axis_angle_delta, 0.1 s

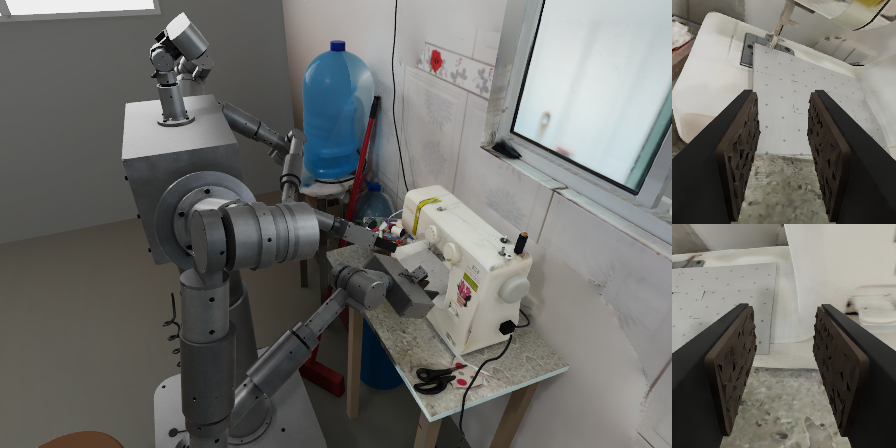R 420 -231 150, 82 17 -55, 10 -98 -15, 28. L 422 -39 144, 85 -26 -46, -6 -91 41, 24. Camera -45 -804 821, 31 77 -56, 93 -38 0

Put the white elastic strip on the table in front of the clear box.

right position: -2.1 -4.7 0.5; rotation: -0.58 0.70 -0.41 3.5; gripper: 2.7
left gripper: 2.4
